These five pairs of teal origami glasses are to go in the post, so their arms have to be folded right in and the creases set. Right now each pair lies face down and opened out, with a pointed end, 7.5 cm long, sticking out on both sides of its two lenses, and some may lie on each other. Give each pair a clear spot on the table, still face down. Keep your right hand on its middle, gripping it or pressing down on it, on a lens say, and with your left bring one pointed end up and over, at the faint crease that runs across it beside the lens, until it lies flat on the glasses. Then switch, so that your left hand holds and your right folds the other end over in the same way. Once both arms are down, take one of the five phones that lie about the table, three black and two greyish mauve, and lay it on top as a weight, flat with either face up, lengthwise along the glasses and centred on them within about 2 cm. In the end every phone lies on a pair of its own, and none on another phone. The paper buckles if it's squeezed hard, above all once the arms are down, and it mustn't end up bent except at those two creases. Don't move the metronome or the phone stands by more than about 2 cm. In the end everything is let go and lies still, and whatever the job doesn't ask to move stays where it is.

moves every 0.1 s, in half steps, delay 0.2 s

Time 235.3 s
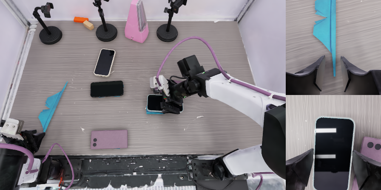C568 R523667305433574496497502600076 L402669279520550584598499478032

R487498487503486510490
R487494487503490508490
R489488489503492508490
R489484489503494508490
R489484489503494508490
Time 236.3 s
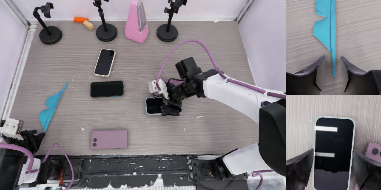C568 R522669303431572491489502599076 L402669279520550584598499478032

R498492504
R499498506
R499502506
R500504504
R500504504
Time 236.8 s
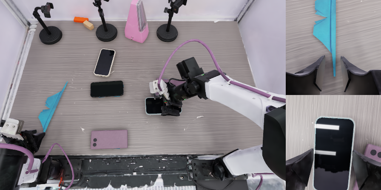C568 R522667303430571492489500599076 L402669279520550584598499478032

R502504502
R502504500
R502504500
R502504498
R502504498
R502504498
R500516500499500494490 L498504502504502502500
R498528500501498490490 L494510503508506505500
R498538500501498486490 L497520508512508503500
R502544500502500484490 L497526512514510503500
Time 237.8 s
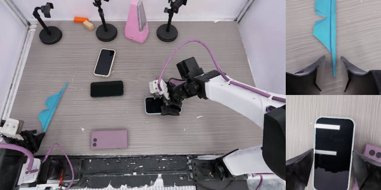C568 R521668303430571492488499599076 L402670279520550584597498477032

R506540505502502484490 L497520512514506503500
R507536507502502484490 L501512510512504501500
R507524509501502488514 L505506509508502499500
R505516507503502490511 L507504507507500495500
R505510509503504492510 L507502507506498497473
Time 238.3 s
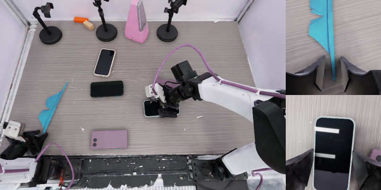C568 R520674302434574490486501599076 L403674279526546585596495473032

R507508507503504492500 L505500507506498497473
R507482509509504495500 L504500504506500501483
R505454511516504500500 L506500505
R505454511514504499500 L495488506507500513500
R505462507512502499500 L484476504506498525500
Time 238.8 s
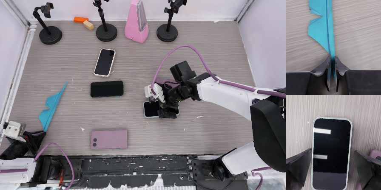C568 R520673304433574493486498599085 L403674279527545585596495473008

R508486503504502496500 L485446505504498524500
R510502497499502494500 L496422504502498516500
R510504497499502494500 L512418503
R510504497499502494500 L520410504499506490500
R508502499499502494500 L526406504497512486500
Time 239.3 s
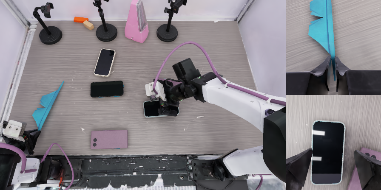C568 R519667305432573497487492599085 L400666280518548586596512473008

R506502499 L526418504495512485500
L542432506491524487500
L556446507487536489500
R498496502 L569462509485546491500
R498496502 L572476507484550494500
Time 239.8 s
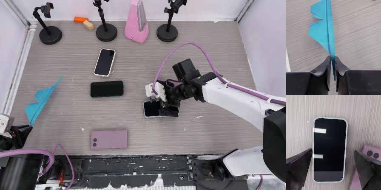C568 R521668304434575497487493599085 L403652282528547584593509464008

R496496502 L578490503486550495500
R496496504 L580494504488550495500
R498496504 L574494507490552497500
R498496504 L569496509492552497500
R498496504 L565498510492550497500
